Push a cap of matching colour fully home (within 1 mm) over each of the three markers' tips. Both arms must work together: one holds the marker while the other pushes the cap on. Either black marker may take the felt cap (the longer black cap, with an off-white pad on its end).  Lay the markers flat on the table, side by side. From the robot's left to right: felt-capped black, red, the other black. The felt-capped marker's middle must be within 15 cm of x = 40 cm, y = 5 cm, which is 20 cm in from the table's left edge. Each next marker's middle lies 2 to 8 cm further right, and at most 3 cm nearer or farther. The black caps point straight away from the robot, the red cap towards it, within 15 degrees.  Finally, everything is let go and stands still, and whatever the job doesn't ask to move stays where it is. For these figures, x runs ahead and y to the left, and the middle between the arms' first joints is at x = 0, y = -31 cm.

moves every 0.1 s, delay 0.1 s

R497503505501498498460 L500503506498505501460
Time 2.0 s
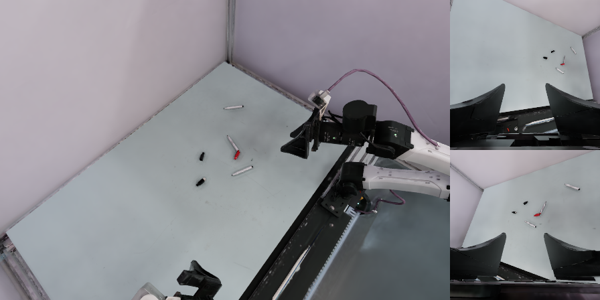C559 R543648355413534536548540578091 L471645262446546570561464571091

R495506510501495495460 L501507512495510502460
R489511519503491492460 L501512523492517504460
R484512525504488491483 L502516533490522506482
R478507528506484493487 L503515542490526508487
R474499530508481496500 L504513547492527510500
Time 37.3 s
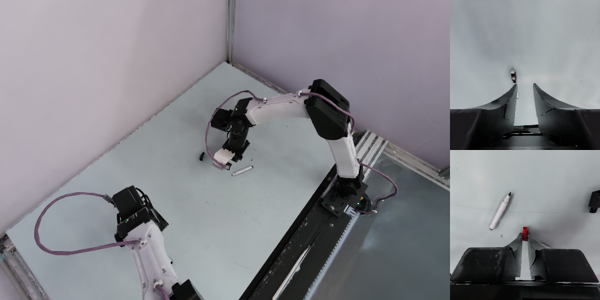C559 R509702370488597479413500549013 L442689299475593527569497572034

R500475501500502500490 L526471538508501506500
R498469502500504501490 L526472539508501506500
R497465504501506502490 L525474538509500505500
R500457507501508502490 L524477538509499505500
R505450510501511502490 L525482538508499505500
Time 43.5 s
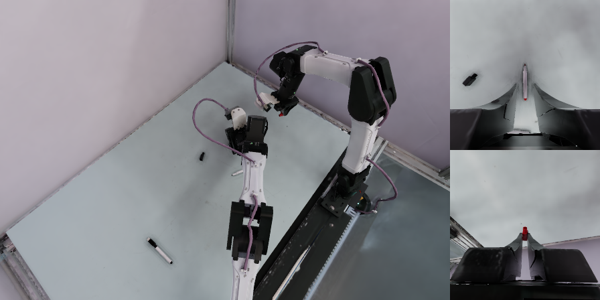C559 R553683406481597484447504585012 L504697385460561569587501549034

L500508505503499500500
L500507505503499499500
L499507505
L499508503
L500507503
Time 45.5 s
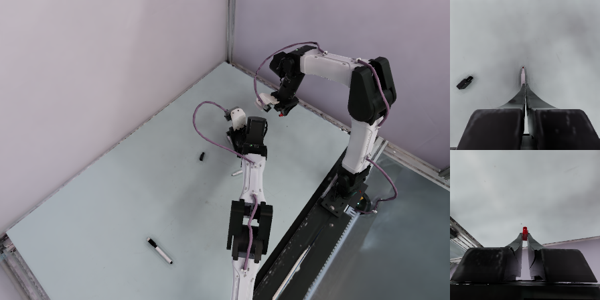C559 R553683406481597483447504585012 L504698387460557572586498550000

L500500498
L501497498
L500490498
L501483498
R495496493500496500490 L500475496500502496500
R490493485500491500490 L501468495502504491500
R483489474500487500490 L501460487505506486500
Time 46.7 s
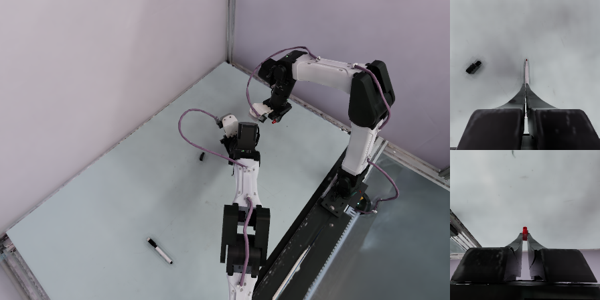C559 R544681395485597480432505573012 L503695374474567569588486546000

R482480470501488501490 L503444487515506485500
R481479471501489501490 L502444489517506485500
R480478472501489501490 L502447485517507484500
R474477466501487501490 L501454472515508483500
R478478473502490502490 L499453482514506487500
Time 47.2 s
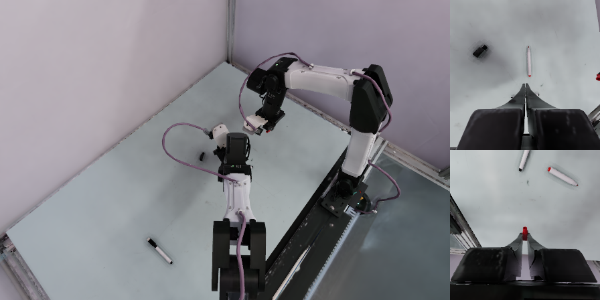C559 R537678383490597476421506561012 L503691362489567574585469542000

R479481472501490501490 L499449486516506486500
R480482472501491501490 L502451483517507485500
R474481466501488501490 L502457470515508484500
R479484472501491501490 L501459479514507487500
R479488472500491500490 L501456482515507487500
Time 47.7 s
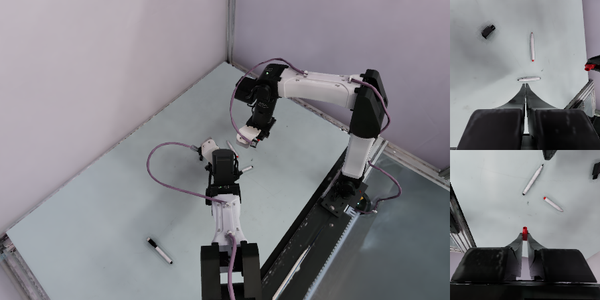C559 R527673372491597476412503547011 L501687349501564577580453538000

R479493471499491498490 L502458480516508486500
R474493465500488498490 L502463469515509484500
R479495471500490498490 L501463478514507488500
R481496471500491498490 L502461479515508488500
R480496472500491498490 L504462477516509487500
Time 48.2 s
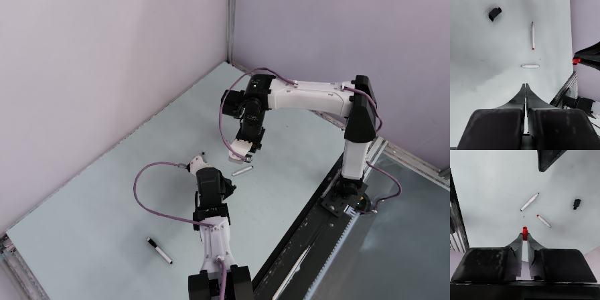C559 R519671361495597475406503533011 L499685338513559580572439533000

R474497466500489499490 L503467467515510485500
R480498470500490499490 L501468476514508488500
R482500470500490498490 L502467477515508488500
R482501470500490498490 L504467475515509488500
R475502464500488499490 L503471465515510486500
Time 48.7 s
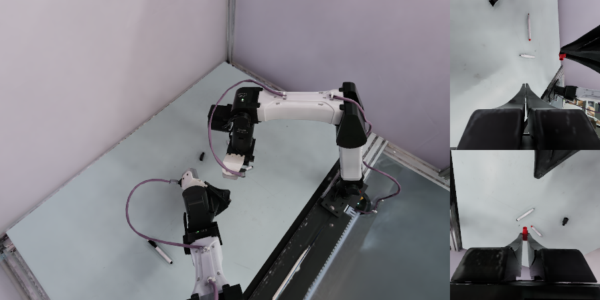C559 R511672351498597475402504521011 L498684327524551583562427527000

R481502470500490499490 L502470474514509489500
R483504469500489499490 L503471474515510489500
R483505470500489499490 L504473472515511489500
R479507465500487500490 L503477463515511487500
R483507469500488499490 L502477472514509490500
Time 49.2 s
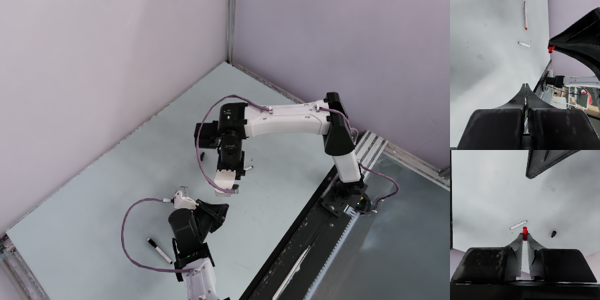C559 R503675340502597475400504508011 L496684315534541584550416521000

R488509471500489499490 L504477476514510492500
R490508476500491500490 L505478479514510494500
R490507477500492500490 L503482477513509495500
R489507477500492501490 L502486478511508495500
R488505479500493502490 L503486482511508496500
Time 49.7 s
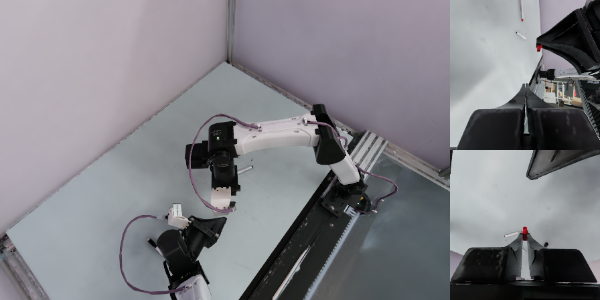C559 R499679330507597475400506497011 L495683306541531586540409514000

R490505483500495502490 L504488488509508498500
R491503486500497502490 L504492492508507499500
R491503487500498502490 L503494495507506500500
R491503487500498502490 L503496496506505501500
R492503487500498502490 L502496497506505501500
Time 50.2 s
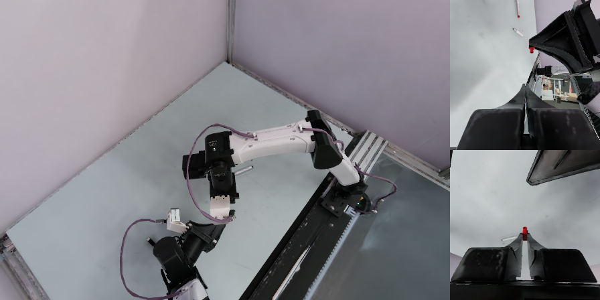C559 R498682326508597475400507493011 L495684303544526586537407510000

R492504486 L501496497506505501500
R493502488 L501495497506504501500
R494501491 L501492497506504501500
R495501493 L502489497506504502500
R496501494 L502489496506504501500
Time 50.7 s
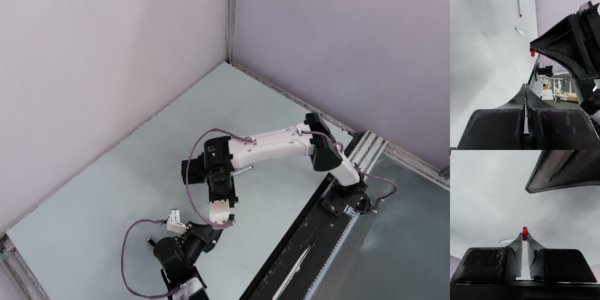C559 R497683323508597476401506491011 L495686304545526586536407509000

R496500494 L502490496505504501500
R496501495 L503490496505504501500
R496500495 L503491497504504501500
R497499496 L502492498504503502500
R498497498 L501493499504502502500
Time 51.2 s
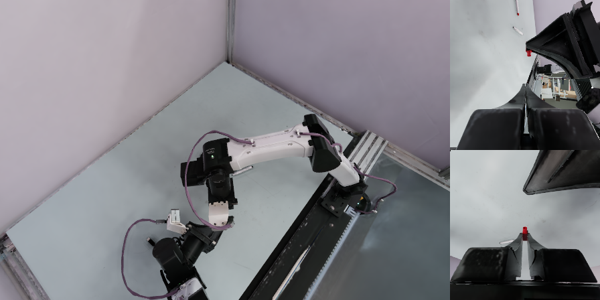C559 R496684322508597476401506492012 L495685303547524585536407507000

R499497500 L500495500503501502500
R499498501 L500498500
R499498501
hold
hold
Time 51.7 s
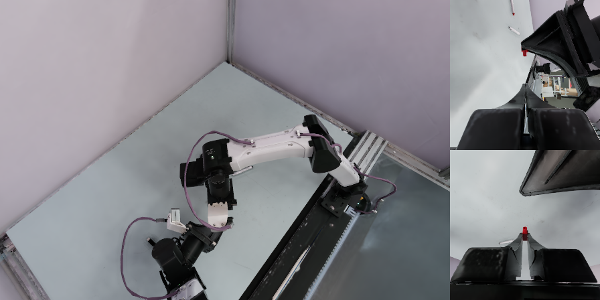C559 R496683322507597476400505492012 L495683303548522585537407503000

hold
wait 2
R507497509500505500490 L499501500499499500535
R512494517500510500490 L499501500499499500535
R520491528500515500490 L500499507498498504530
R524484537500518502490 L501498515497497508500
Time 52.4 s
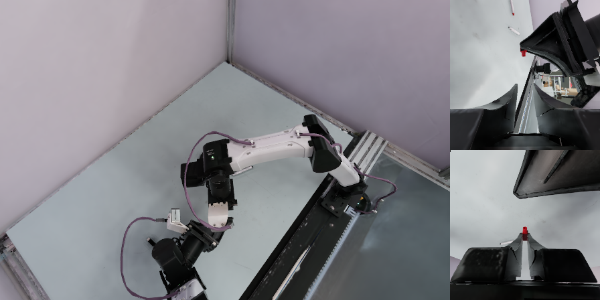C559 R498685323508597476400507495012 L495683303548522585538407503034

R521477538500518504490 L501497519496496510500
R520476538500517505490 L502495529496495512500
R521481536500516504490 L501495536495494514500
R526487538500516502490 L501495541493493516500
R521490529500512502490 L499497533494493513500
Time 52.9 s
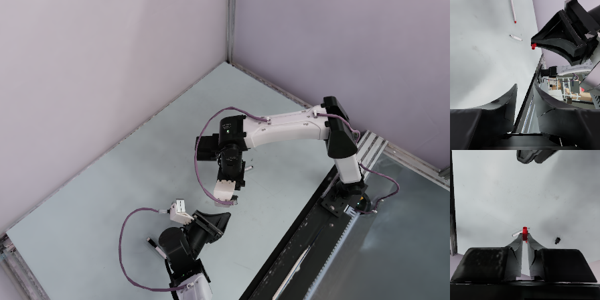C559 R506680337502597475401507516012 L497681310542530586549413506034

R521490530500513502490 L498497536494492513500
R522490531501513503490 L497498538493491514500
R527490536501514502490 L500495547493491516500
R522491530501511502490 L500497539494493513500
R521491532501512503490 L499505538492492513500
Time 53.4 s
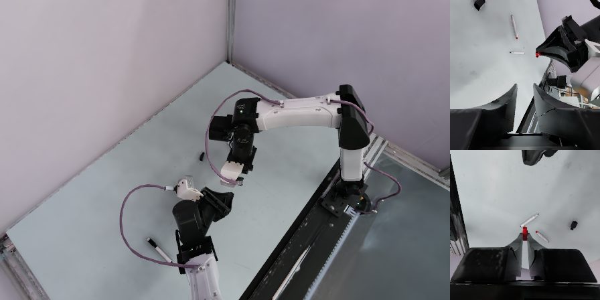C559 R514677349498597475406507532012 L498675324531538587563423511034

R524494532501512502490 L498512537490491513500
R529496536501514501490 L500509545490491516500
R523495530501511502490 L502505537492493513500
R523496531501512502490 L500505537492492514500
R524498531501511502490 L498508537492491515500
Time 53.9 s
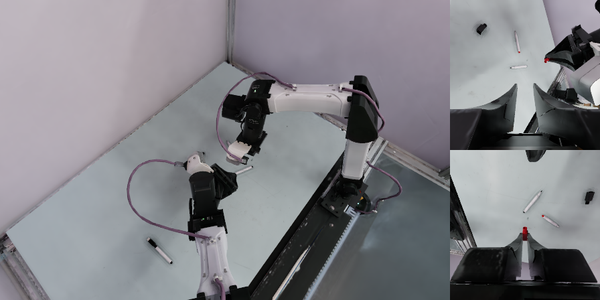C559 R522676362494597475412506547012 L500674338519547586574435519034

R528499535501513501490 L500509545491491517500
R523498529501511501490 L502509536493494514500
R523499530501511502490 L501510535492493514500
R524501530502510502490 L499512535492492515500
R528502534502511502490 L501511544492491517500
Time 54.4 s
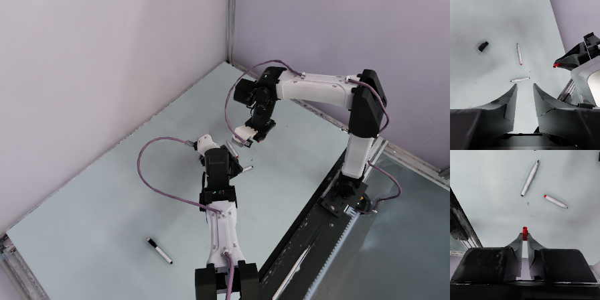C559 R529677374490597476421507561012 L500674352506553584582449527034

R524501529502509502490 L503510535493493514500
R523502530502509502490 L504515532493493514500
R523504530502509502490 L500519532492492515500
R526506534502511501490 L500520541492492518500
R523506528501509501490 L502519532493493515500
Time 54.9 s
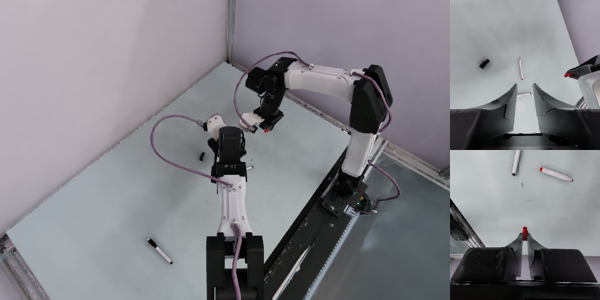C559 R537678386486597479432506573012 L501676368491557582587464534034

R522508526501507500490 L503524523492493515500
R518510522501505500490 L501527515492493515500
R517511521500504500490 L499526517494493515500
R516512520500504499490 L500526515494493514500
R514512518500504499490 L501523511494494512500
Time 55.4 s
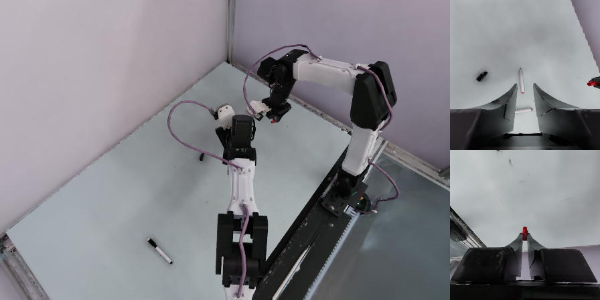C559 R545679396483597481441505581012 L502682378478559578589480540034

R510510514 L500518508495494511500
R508507513 L500515504496495509500
R507506512 L500515501497495509500
R507506512 L501516501497496508500
R508506513 L502516502497496508500
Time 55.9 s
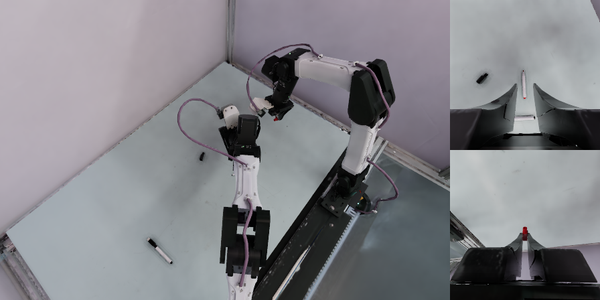C559 R548681400482597481444506583012 L501687380470559575589491544034

R507505513 L503516503498496508500
R505504511 L503513503498496507500
R503502509 L503509502499497506500
R502502507 L503506503499497504500
R502501507 L502504502500498503500
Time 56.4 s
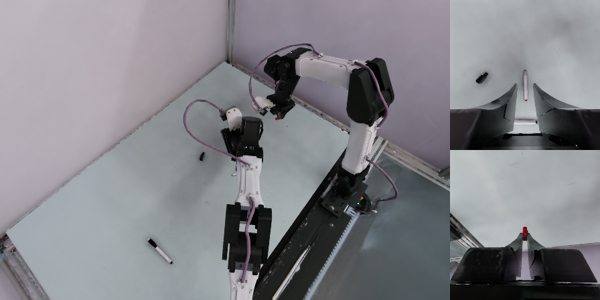C559 R549683402482597481444506583012 L501691381465559573589497546034

R502502506 L503504502500498503500
R502502506 L503506501499498503500
R502502505 L503505502
R501501504 L503504501
R501500502 L501503499
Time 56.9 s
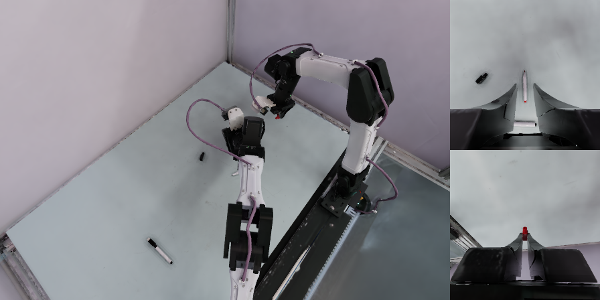C559 R550683403482597482443505582012 L502691381463558572588499547034

hold
L498499499
hold
hold
hold
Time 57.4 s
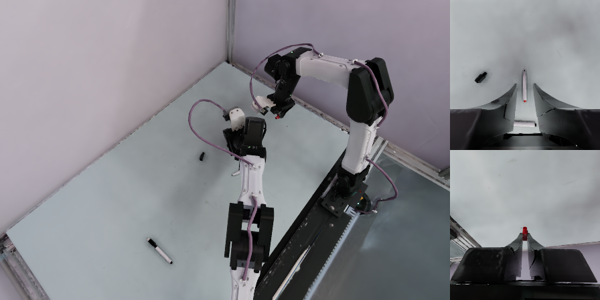C559 R550683403482597482443505582012 L502692381462558572588500547034

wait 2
L500503499501499499500
L501508496500498499500
L501514496
L500519497
L501521498
L501521500
